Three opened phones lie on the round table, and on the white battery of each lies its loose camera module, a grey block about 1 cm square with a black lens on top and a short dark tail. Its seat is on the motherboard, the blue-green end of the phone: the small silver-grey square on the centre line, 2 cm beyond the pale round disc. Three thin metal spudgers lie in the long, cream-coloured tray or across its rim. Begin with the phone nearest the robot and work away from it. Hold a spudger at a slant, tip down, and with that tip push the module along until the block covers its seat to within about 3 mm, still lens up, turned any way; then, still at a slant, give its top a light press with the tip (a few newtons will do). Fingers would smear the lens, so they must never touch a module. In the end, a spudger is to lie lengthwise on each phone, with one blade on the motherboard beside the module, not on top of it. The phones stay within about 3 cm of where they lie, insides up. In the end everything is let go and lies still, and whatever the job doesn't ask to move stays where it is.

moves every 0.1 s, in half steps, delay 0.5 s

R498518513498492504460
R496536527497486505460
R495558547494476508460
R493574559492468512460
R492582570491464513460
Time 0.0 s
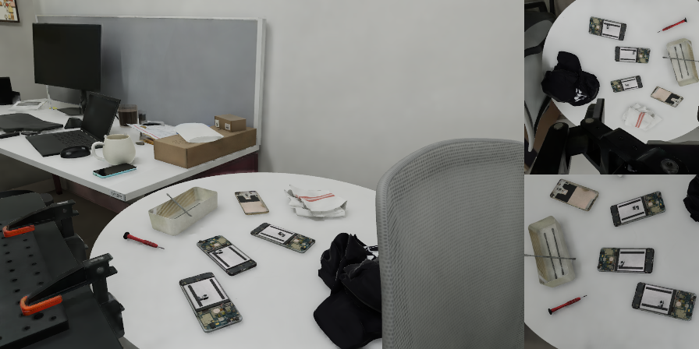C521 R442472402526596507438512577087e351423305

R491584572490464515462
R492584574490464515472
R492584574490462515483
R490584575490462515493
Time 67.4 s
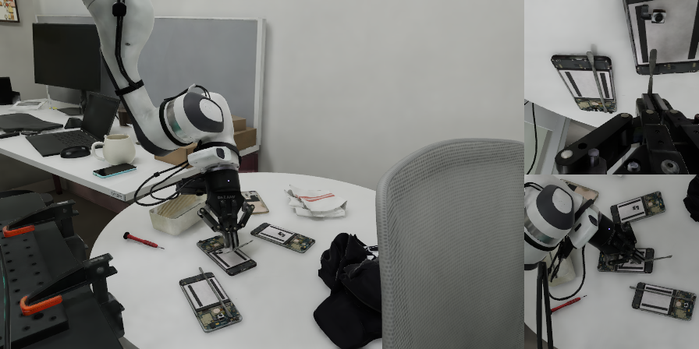C521 R489604413520577440590509542004e410461417

R494516513
R491516513
R493516514
R493516514
R494516513
R494514513504500500495
R496514509
R496512507
R498512508
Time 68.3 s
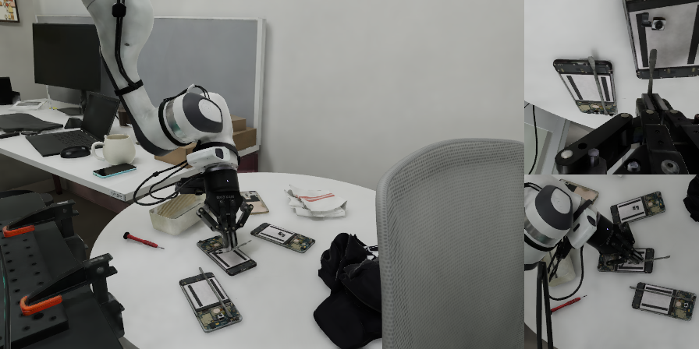C521 R488605414520578440590509542004e410461417

R499512506
R499512506
R499512506
R500510504
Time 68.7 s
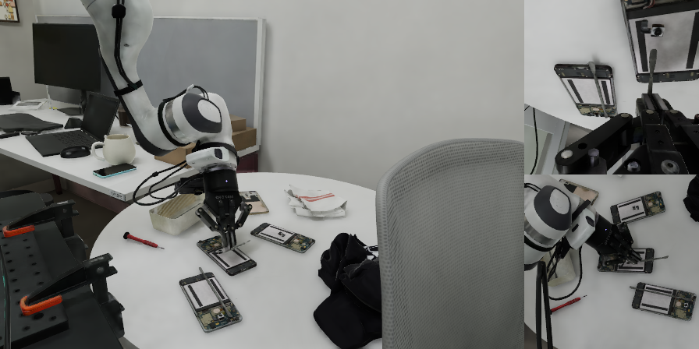C521 R488605415520578441590509542004e410462417

R503508504
R504504502
hold
hold
hold
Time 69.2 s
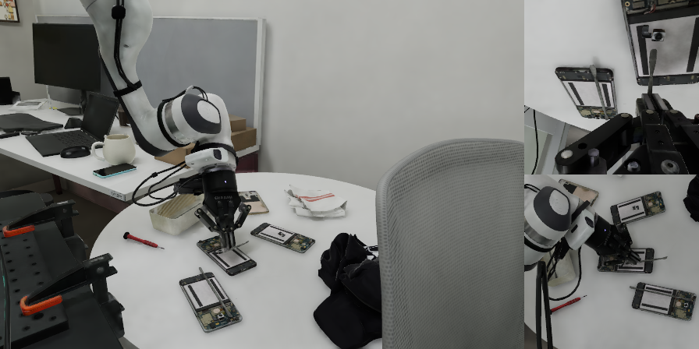C521 R487606416520578441590508542004e410462417

hold
hold
hold
R496498504
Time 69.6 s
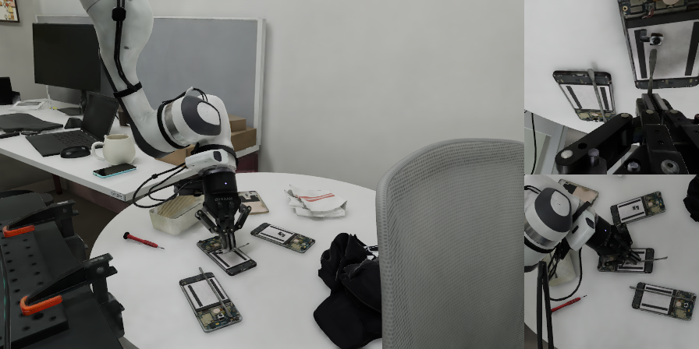C521 R487607416520579442590508542004e410462418

R493500510
R493500510
R495500506
R496498503
hold
R499496497
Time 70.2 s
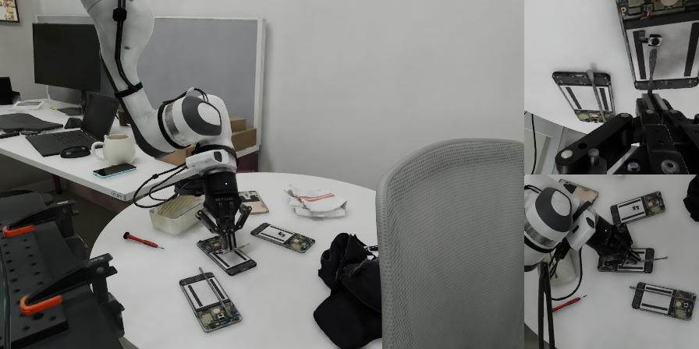C521 R487607417520579442590508542004e410463418

R499498497
R499498497
R499498497
R499498497
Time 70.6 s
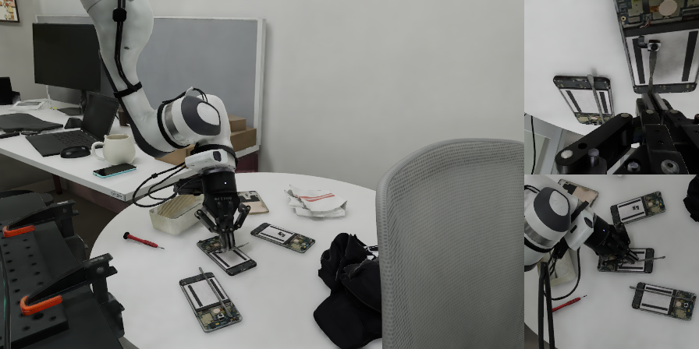C521 R487607418520579443590508543004e410463418

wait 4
R497498505501498498495
R495498511
R495498511
R496498509
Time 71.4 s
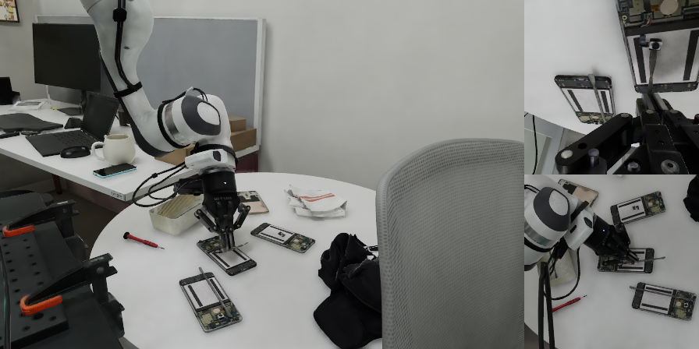C521 R487607418520579442590508542004e410463418

hold
hold
hold
hold
hold
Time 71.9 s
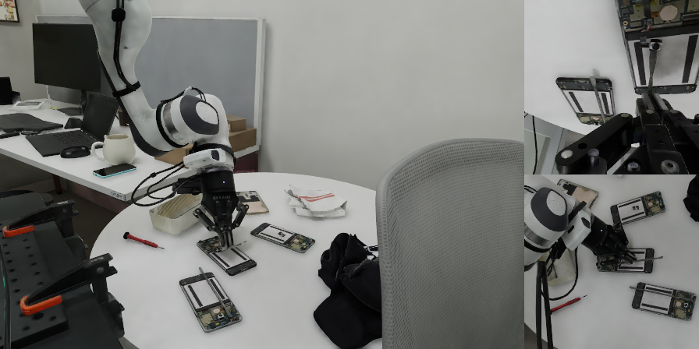C521 R486607419520579442590508543004e409463418

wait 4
R497500505503500499495
R495500511
R492500512
R495500511
R494500508
R497500505
R498500504
R498500504
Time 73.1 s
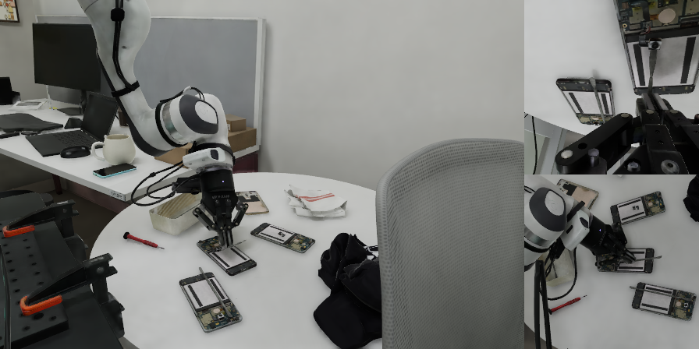C521 R486607420521579443590507543004e409463418

R498500504
hold
hold
hold
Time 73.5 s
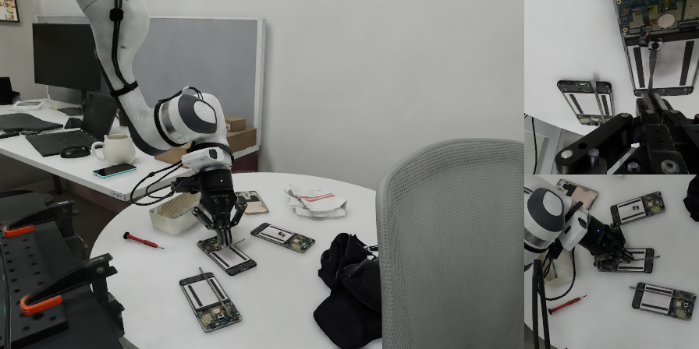C521 R485607420521579443590507543004e408463418

hold
R495500506
R492500512503500499495
R492500512
R494500508
R496502504
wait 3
R496502504
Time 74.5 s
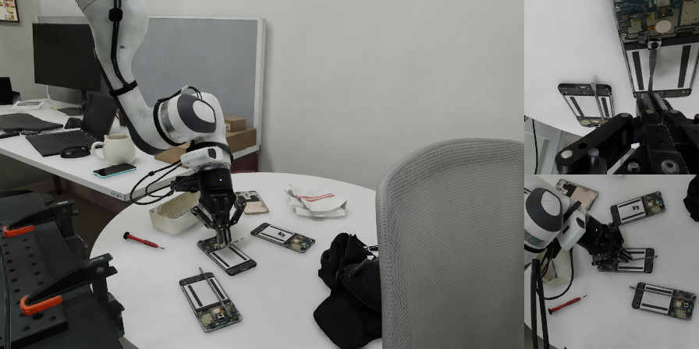C521 R484607422522580443590506543004e408463418

R493502510502500501495
R492500512
R494500508
R497500505
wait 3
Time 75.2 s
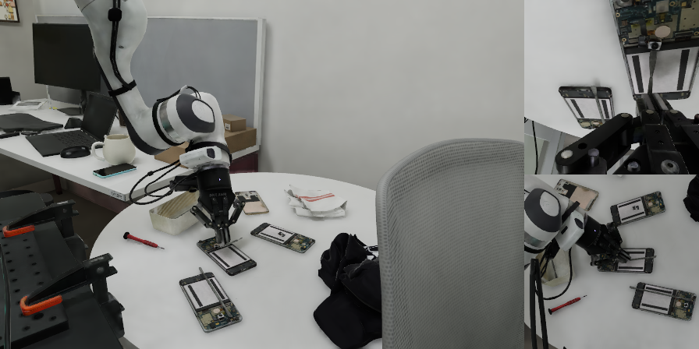C521 R484607423522580444590505543004e408462418

R495500506503502499495
R490500511504506497495
R490500511504506497495
R492500507
R496500503
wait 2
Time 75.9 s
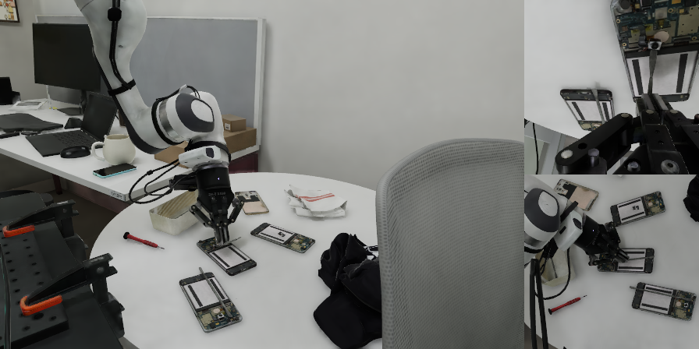C521 R483607424521581445590505542004e407462418

hold
R496500503
R494500508501500498495
R492500512
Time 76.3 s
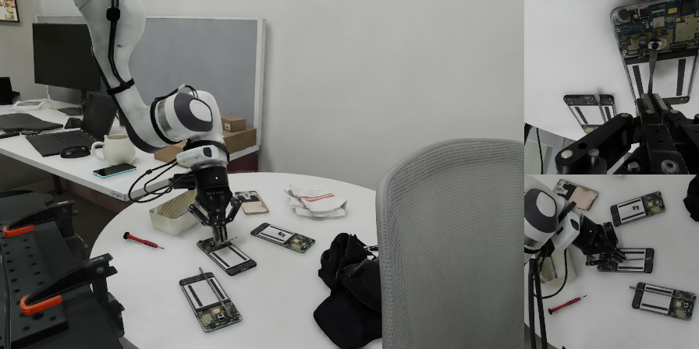C521 R482607425521581445591503540004e407462418

R495500511
R496500507
hold
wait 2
R496500504501504498495
